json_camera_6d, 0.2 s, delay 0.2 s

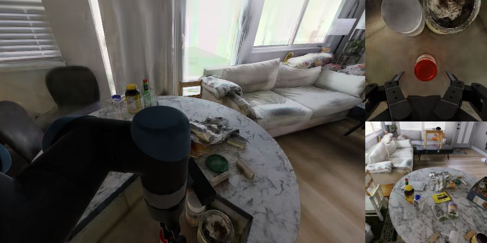R -36 246 368, -3 83 56, 42 52 -75, 63. Camera 494, 2 -83 -56
{"arm": {"position": [-0.036, 0.246, 0.368], "rotation": [0.905, -0.209, 0.369, 0.423, 0.515, -0.745], "gripper": 0.063}}

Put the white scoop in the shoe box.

{"arm": {"position": [-0.035, 0.242, 0.366], "rotation": [0.906, -0.213, 0.366, 0.423, 0.513, -0.747], "gripper": 0.063}}
